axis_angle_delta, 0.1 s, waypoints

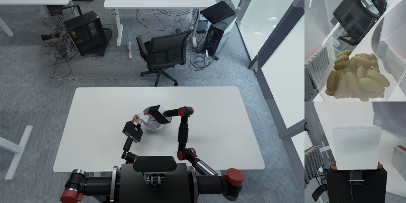R 461 24 291, 25 67 -70, -31 -63 -71, 70. L 479 108 208, 95 -27 -18, -31 -64 -70, 57. Camera -88 17 1369, 53 -1 -85, -1 -100 1

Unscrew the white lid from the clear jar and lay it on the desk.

right position: 0.0 0.7 -0.7; rotation: -0.25 -0.90 0.36 1.1
left position: 0.0 0.1 -0.1; rotation: -0.48 0.87 0.09 0.4; gripper: 1.6
